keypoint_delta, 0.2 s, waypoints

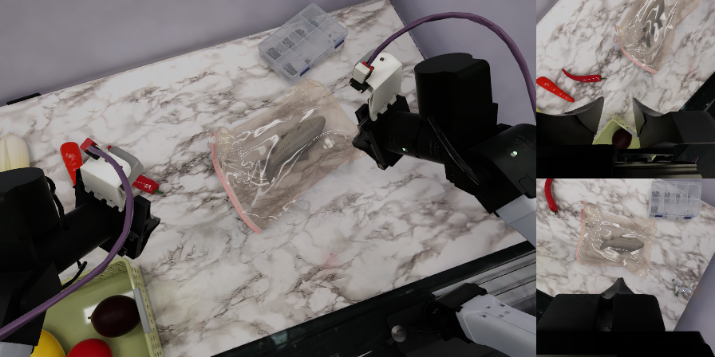R 145 520 248, -52 68 52, 71 0 70, 0. L -216 536 131, 36 68 64, 87 0 -48, 59. Camera 743, -1 95 33, 100 1 0

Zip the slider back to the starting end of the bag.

R497498504495497500495497500 L499503502505502495497503501
